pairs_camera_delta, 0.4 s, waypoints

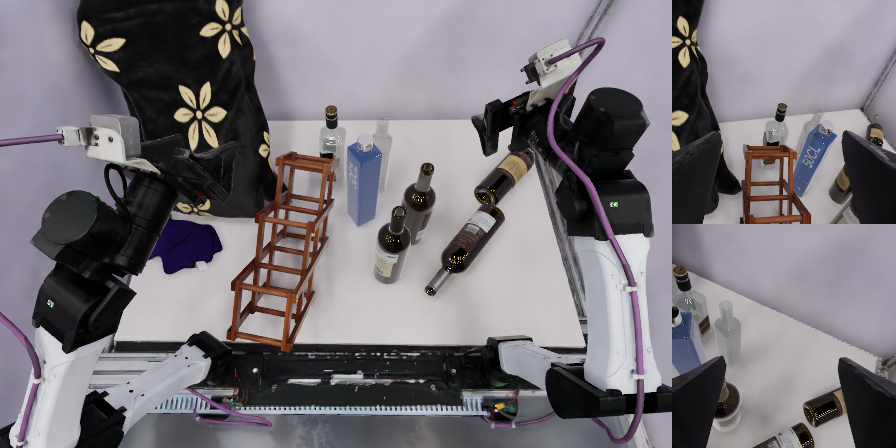R 269 -189 660, -34 -74 58, 91 -42 -1, 84. L -186 -111 564, 30 -90 32, 92 19 -35, 84. Camera 968, -3 -49 -87

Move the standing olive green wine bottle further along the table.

R: position x=-34 y=+100 z=+132 rotation rx=-23.5 ry=-2.5 rz=-8.5
